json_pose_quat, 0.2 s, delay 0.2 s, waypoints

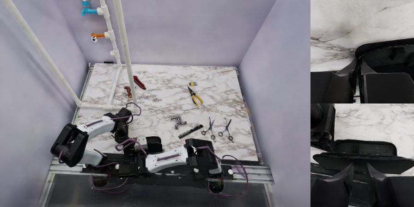R 89 88 94, 87 16 -46, 18 -98 1, 26. L 136 190 16, 1 -12 -99, 10 -99 12, 7. Camera -182 -9 999, 52 3 -85, 4 -100 -1
{"right": {"position": [0.089, 0.088, 0.094], "rotation": [0.044, -0.852, -0.082, -0.516], "gripper": 0.026}, "left": {"position": [0.136, 0.190, 0.016], "rotation": [0.058, 0.997, 0.051, 0.000], "gripper": 0.007}}

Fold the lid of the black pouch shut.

{"right": {"position": [0.094, 0.091, 0.099], "rotation": [0.048, -0.850, -0.070, -0.520]}, "left": {"position": [0.148, 0.194, 0.045], "rotation": [0.064, 0.996, 0.057, -0.001], "gripper": 0.026}}
